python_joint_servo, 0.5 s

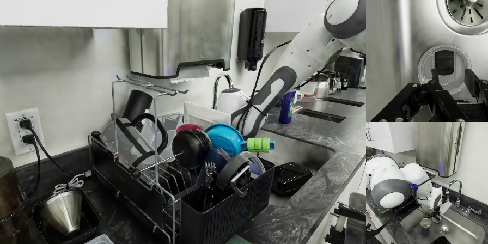R joints -42 61 22 -94 -41 150 -76, 616 -239 62, 5 -4 -100, -98 19 -6, 41. Camera 244 572 594, 54 -77 -34, -82 -58 0
arm.servo_j([-0.741, 1.061, 0.375, -1.647, -0.715, 2.624, -1.331])
arm.gripper.move(0.041)

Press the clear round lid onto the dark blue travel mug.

arm.servo_j([-0.713, 1.109, 0.359, -1.589, -0.731, 2.610, -1.341])
